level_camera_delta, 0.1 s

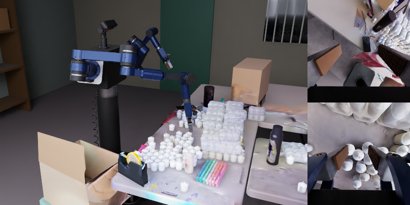R 226 761 1625, 16 99 -2, -3 -2 -100, 45. L 137 549 2318, 52 83 -19, 16 -31 -94, 75. Camera 847, 0 34 94, 100 0 0

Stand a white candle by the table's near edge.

R507500478502511505501
